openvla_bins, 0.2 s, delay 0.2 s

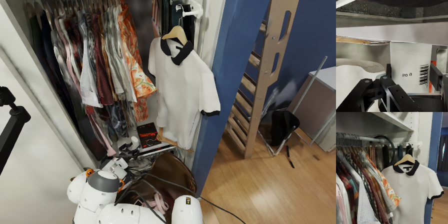R -217 222 1265, 50 -53 68, -86 -36 35, 57. Camera 1111, 0 -69 -72

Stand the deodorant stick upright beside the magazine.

127 128 128 128 127 128 49
